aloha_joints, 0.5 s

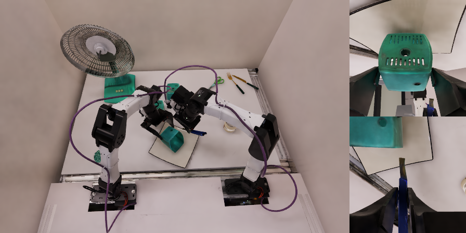R joints 49 100 93 -68 1 -1, 231 -48 178, 18 19 -96, 76 -65 1, 13. L joints -27 114 88 -67 22 -73, 267 63 99, -22 -30 -93, 72 -69 5, 78. Camera -210 42 964, 55 -3 -84, -5 -100 0
[-0.479, 1.990, 1.528, -1.166, 0.381, -1.275, 0.94, 0.849, 1.748, 1.631, -1.193, 0.016, -0.009, 0.16]

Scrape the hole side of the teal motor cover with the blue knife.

[-0.453, 1.824, 1.639, -1.334, 0.237, -0.818, 0.66, 0.737, 1.633, 1.462, -0.981, -0.078, -0.175, 0.00]
